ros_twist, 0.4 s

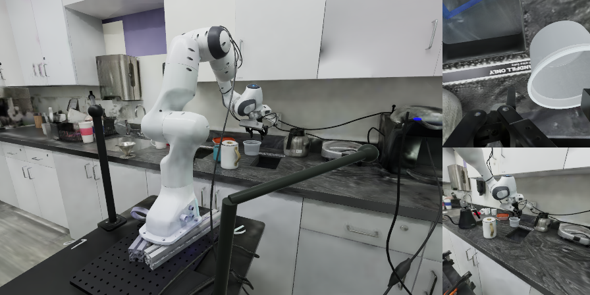R 671 -117 121, 48 2 -88, 12 99 9, 66. Camera -553 -419 389, 88 39 -26, 41 -91 0

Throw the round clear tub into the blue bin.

twist: {linear: {x: 0.026, y: -0.015, z: -0.059}, angular: {x: 0.01, y: 0.00, z: -0.01}}
gripper: {position: 0.042}
